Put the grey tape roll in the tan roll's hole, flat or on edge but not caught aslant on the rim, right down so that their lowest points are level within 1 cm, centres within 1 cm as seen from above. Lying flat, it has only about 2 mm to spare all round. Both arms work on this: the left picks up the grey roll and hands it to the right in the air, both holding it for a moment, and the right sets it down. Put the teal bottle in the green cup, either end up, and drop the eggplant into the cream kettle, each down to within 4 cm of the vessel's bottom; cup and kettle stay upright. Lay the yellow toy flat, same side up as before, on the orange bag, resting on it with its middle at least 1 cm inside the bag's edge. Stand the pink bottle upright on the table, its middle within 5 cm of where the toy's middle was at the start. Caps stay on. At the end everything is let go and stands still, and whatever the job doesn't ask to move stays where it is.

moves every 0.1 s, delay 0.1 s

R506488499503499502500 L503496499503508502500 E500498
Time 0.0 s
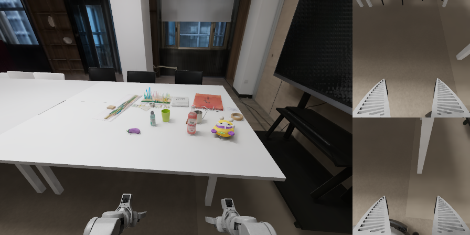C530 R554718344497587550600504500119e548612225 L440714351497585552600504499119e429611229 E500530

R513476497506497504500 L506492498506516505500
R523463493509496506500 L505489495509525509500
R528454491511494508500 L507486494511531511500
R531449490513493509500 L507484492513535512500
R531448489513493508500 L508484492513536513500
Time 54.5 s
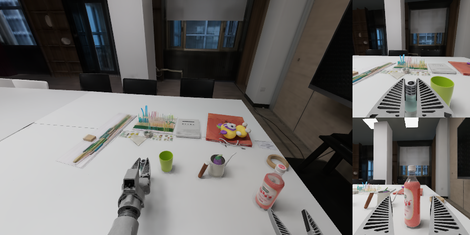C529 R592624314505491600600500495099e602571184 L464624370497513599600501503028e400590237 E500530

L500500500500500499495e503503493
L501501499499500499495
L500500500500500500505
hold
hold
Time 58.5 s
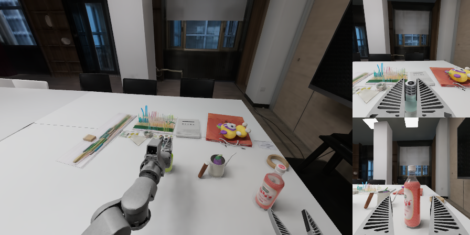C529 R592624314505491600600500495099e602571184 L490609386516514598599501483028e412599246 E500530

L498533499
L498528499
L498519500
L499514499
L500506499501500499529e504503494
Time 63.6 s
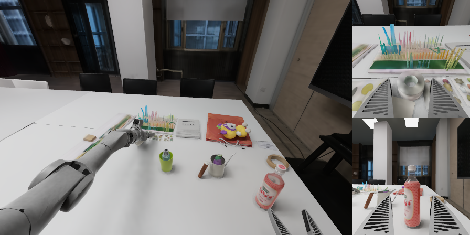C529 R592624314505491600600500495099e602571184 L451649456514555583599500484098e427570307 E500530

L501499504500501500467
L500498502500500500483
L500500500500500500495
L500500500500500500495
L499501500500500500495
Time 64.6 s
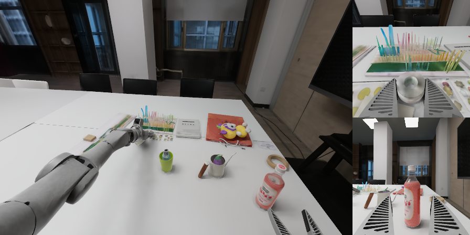C529 R592624314505491600600500495099e602571184 L452649457514555583598500483071e428567309 E500530

hold
hold
hold
R492491500503499495500 L500488499500500500507
R483482500506497491500 L500478498
R474473499509497486500 L499469487
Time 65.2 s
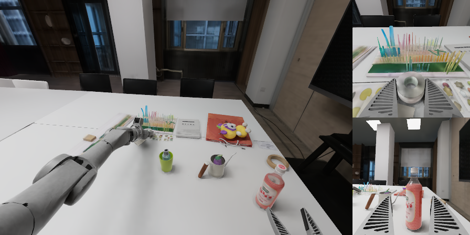C529 R589620314501487599600494498099e599572183 L452644457514554583598501483071e425569306 E500530

R468467499511496483500 L498464477500501500500
R466463499513496481500 L505463466502506502500
R465461499514496481500 L511466459503510503500
R465460499514496481500 L521470456505515505500
R465459501514496480500e476507495 L529471457506519506500
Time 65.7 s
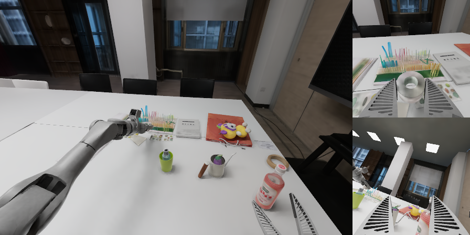C529 R570601313484467593592460502099e590575179 L457623443523550584596505471071e410574293 E500530

R464459501514495480500e477507496 L534472457507521506500
R463459500514495481500 L536471458508522506500
R462458500514495481500 L537469459509523507500
R462458501514495480500 L536468460509522507500
R467462505514495480500 L536467461509522507500e483486487
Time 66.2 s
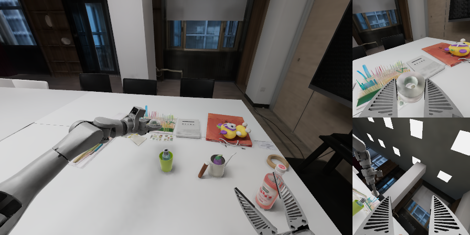C529 R549579313459455579570428496099e585579181 L478605421552541575574523436071e396568281 E500530

R471466508514495480500 L537467460509523507500e487486490
R480473518515494479495 L537466460509523506500
R487479525515494479495 L537465461509522506500
R495486533516494479493 L537464462509522506500
R500491538515494479494 L538462462510523506500
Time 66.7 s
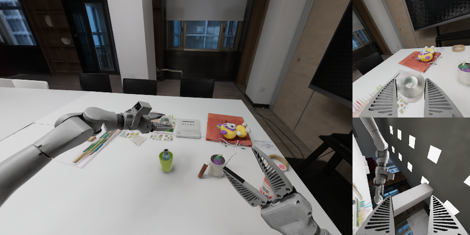C529 R543569325436457564541411481091e596586196 L497589400574538555541540418071e391561280 E500530

R503492540515493479493 L538461463510523506500
R502491539515493479493 L538460463510522506500
R503490539516493478493 L538460463511522506500
R503490539516493478493 L539460462511523506500
R504489540516493479493 L538460463510523505500
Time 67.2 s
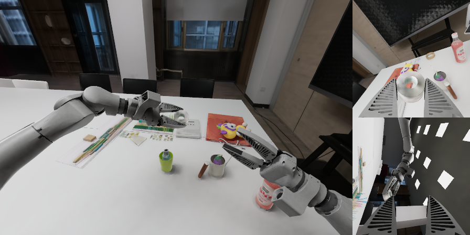C529 R545567342418469548513408463078e611589224 L514574383586540532506554416071e392555286 E500530

R503489540515493479493 L536460466509521505500
R505488539515494480493 L531466471508518504500
R506488538515495480493 L526470476507515503500
R505488532512496483493 L515483487504508501500
R505486527510496487495 L506491496502503500500
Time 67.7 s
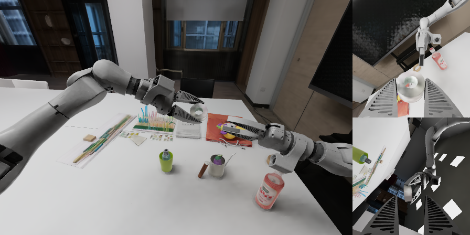C529 R547565360407489534489418444064e620582252 L527561370589543512480563425071e398549296 E500530

R503490515506498493500 Le498492500
R503491507504500497500 Le497492500
R501497501 L499497501
L500498500
R500498500
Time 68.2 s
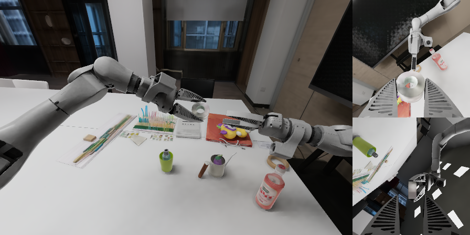C529 R547563364405494532485422439062e622577260 L527560370589543512480563425071e398548297 E500530

hold
hold
hold
hold
hold
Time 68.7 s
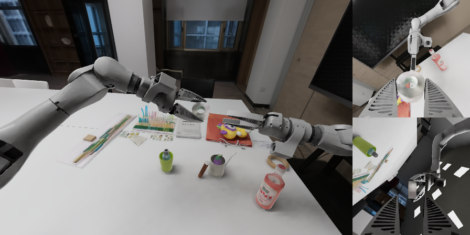C529 R547563364405494532485422439062e622578261 L527560369589543512479563425071e398547297 E500530

R490498504
R479497507
R469495509
R465494509
R468493509
R472493508
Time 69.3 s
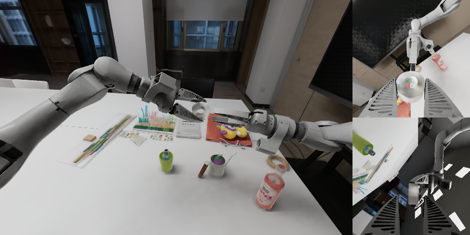C529 R533562369406495532483422439062e618581265 L527560369589543512479563425071e398547297 E500530

R479494506
R483495504
R490497502499499501464
R496497500499499501464
R499499499499500501482
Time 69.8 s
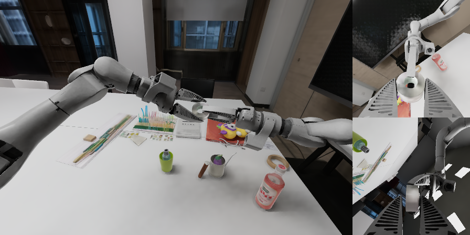C529 R528560371405494532484423439032e615583268 L527560370589543512480563425071e398547297 E500530

R499501498499500501494
R499501498499500501494
R499501499499499501494
R499501499500499501504
hold
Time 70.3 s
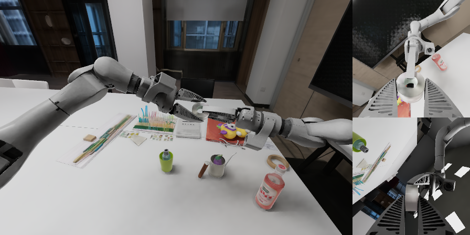C529 R528560370405493532485422439032e615583268 L527560369589543512479563425071e398547297 E500530

hold
hold
L500500500500500500527
L500500500500500500527
L500500500500500500517
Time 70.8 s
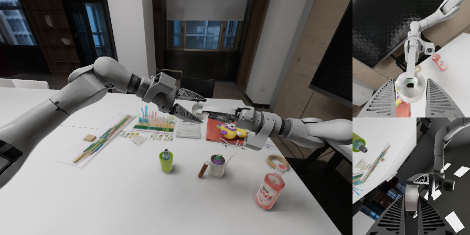C529 R528560370405493532486422439032e615583268 L527560369589543512479563425094e397547297 E500530

R499501500
R507501498 L494497500e494489496
R514501496 L488494499e490485493
R524504497498502501500 L477488500
R529506497496502502500 L472486498
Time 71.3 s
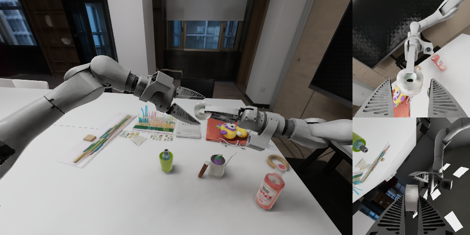C529 R532560369406492532486423438032e616582266 L523558369589543512479563425096e395543294 E500530

R531508503491504505500 L470487497
R531506510488506509500 L471489497
R530508518485508512500 L475492497e488486485
R529509524482509514500 L479493497e490485487
R529508526481510515500 L486494501
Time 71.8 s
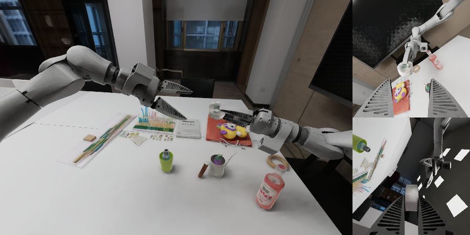C529 R548562377413484547496408460032e617583261 L510552367589543512479563425096e390538289 E500530

R529508526482510516500e501504488 L494498501
R530509526482510516500e502502487
R531512529482511514500
R530511528482510514500 Le498491497
R530511527481510515500 Le497489497
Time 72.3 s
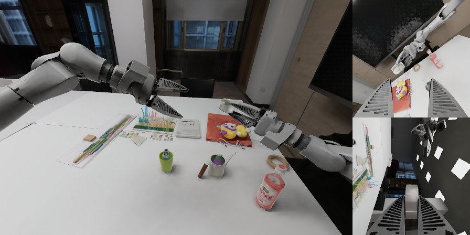C529 R561565389426479564516402486032e617585256 L509553367589544511479562424096e389536287 E500530

R530510528481511515500 L498495502
R529512527481510515500
R530514524482510515500
R530515522482510514500 L501502499
R534522514481510514500
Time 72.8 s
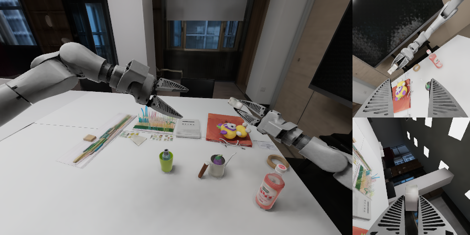C529 R576569402445484582543410511032e618585249 L509552367589544512479563425096e389534287 E500530

R537528506481510515500 Le498491497
R540540497481510515500 Le498491497
R542546491481510515500 L499496501
R543550487481510515500
R543551485480510515500 L500503500
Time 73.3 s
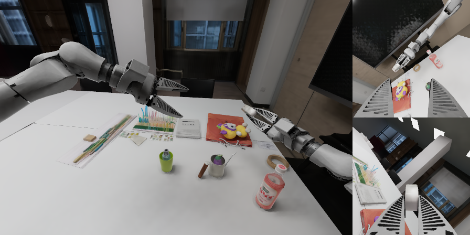C529 R599586401465501593570434527031e620584237 L509551367589543512479563425096e388532287 E500530

R543551485480510516500 L500502500
R543551485481510516500e497502482
R544550485481510515500e496502487
R544547486481510516500
R544546486481510516500 Le499493498
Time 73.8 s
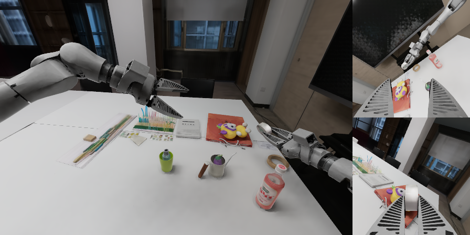C529 R618606395477521595588463530031e620583231 L509552367589543512479563425096e388532287 E500530

R545546485481510515500 Le498493498
R544544486482509514500 L499497501
R542541487483509514500
R536529491487508512500 L501503499
R529521494490507510500 L501502500
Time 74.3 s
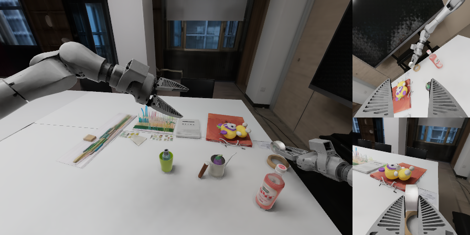C529 R638627388483544588597494522031e622581233 L509552367589543512479563425096e388530287 E500530

R516510498494504506500 L500501500
R505502501
R499498502
hold
hold
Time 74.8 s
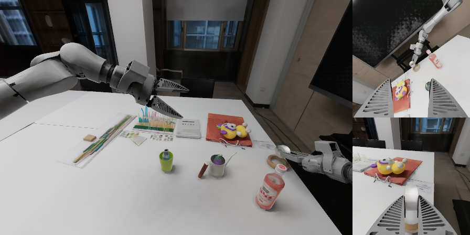C529 R642630387484548586598500518031e622580236 L509552367589543512479563425096e388530287 E500530

hold
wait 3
R500507500
R500514500
R501518501
R502519502
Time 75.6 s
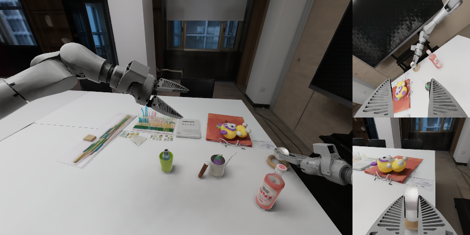C529 R641637386483548586598501518031e621582237 L509552367589543512479563425096e388530287 E500530

R502517502502500499500
R502514502
R501510502
R501507502
R501502502501499499522
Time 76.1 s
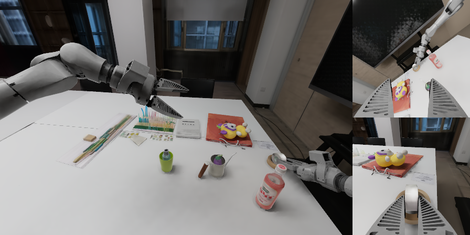C529 R642644387484548586598501518031e619585238 L509552367589543512479563425096e388530287 E500530

R501500502501499499522
R501498502501500499515
R500498501
hold
hold
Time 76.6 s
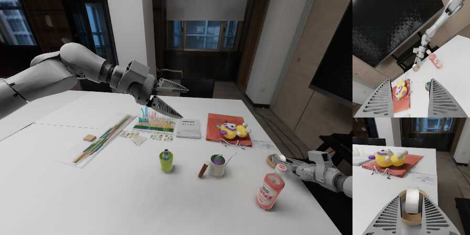C529 R641643387483547587598500519052e619585239 L509552367589543512479563425096e388530287 E500530

R502500499
hold
hold
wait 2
R501497494
R502494488
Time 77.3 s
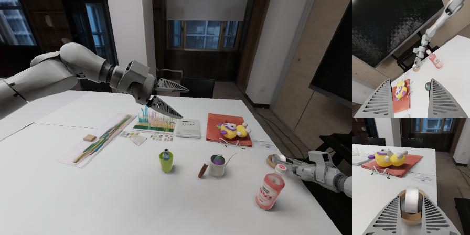C529 R643642386484547587598499519052e619584236 L509552367589543512479563425096e388530287 E500530

R502489480
R503483475
R502482473
R500482473497500501500
R498482478
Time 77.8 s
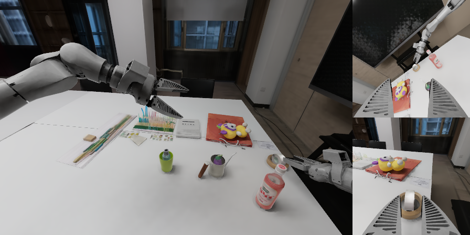C529 R645630377485545588598498518052e621580228 L509552367589543512479563425096e388530287 E500530

R497484482
R498494489
R497503495
R497505498
R497504498
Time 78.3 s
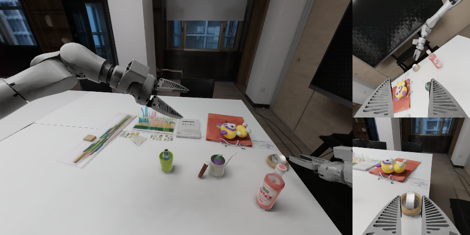C529 R645625373485547587598499518052e623577223 L509552367589543512479563425096e388530287 E500530

R497503498
R498503499
R498502499
hold
hold
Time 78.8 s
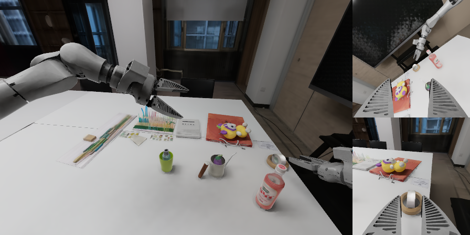C529 R645626373484547587598500518052e623577223 L509552367589543512479563425096e388530287 E500530

hold
hold
hold
hold
hold
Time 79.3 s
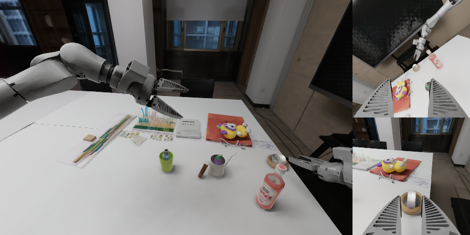C529 R644626373484547587598500518052e623577223 L509552367589543512479563425096e388530287 E500530

hold
hold
hold
hold
hold
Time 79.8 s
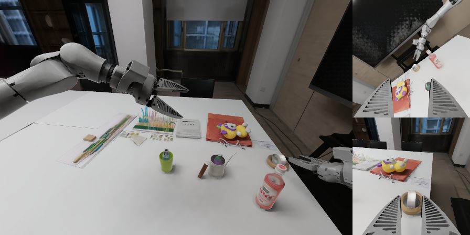C529 R644626373484547587598500518052e623577223 L509552367589543512479563425096e388530287 E500530

hold
hold
hold
hold
hold
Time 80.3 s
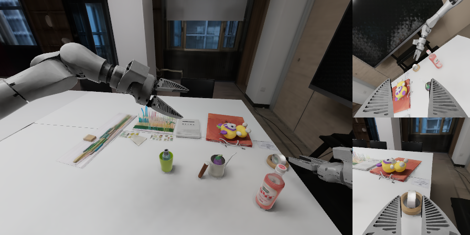C529 R644626373484547587598500518052e623577223 L509552367589543512479563425096e388530287 E500530

done
